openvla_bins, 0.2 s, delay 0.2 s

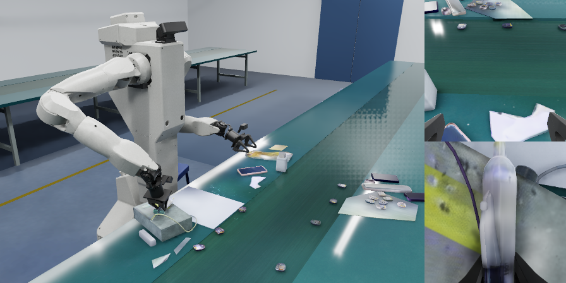R -213 283 1630, 13 78 61, 92 13 -37, 23. L 209 37 2064, 78 53 -34, -54 28 -79, 89. Camera 904, 0 -94 -34

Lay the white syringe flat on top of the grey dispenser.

128 128 127 127 128 127 156 128 128 128 128 128 128 252
